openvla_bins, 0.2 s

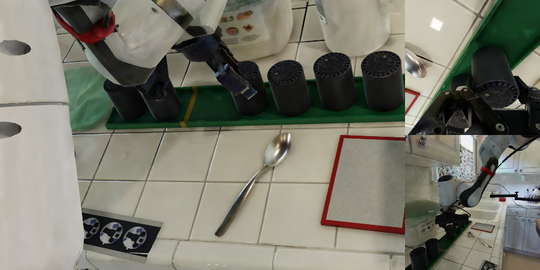R 72 -93 976, 61 46 65, -26 -65 71, 61. Camera 708, -31 -65 -70

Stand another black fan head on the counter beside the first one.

124 119 117 128 128 128 58
